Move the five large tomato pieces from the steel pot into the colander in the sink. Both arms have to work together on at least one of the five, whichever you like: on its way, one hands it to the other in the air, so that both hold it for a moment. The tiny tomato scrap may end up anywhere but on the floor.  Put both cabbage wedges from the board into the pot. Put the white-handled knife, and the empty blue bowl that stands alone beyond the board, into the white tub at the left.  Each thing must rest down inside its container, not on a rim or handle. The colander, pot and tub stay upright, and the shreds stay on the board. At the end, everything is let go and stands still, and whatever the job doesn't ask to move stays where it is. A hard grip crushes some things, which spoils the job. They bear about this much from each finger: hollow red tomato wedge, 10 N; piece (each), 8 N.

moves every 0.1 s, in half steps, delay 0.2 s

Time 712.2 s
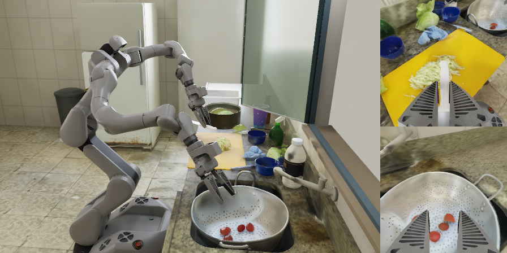C520 R538675527553574458439499421069e420622590 L527662700539584462429501429026e468557805

L529486547502492500500
L527486549502492500500
L530484557502492502500
L539482568502490502500
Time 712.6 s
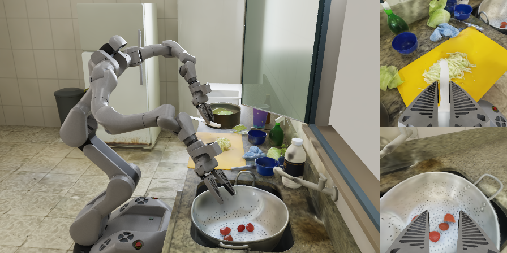C520 R538675527553574458439499421069e420622590 L532660708540585466433502426026e465557808

L529486549502492500500
L527486551502492500500
L530484559502492500500
L539482570502490500500e480508520
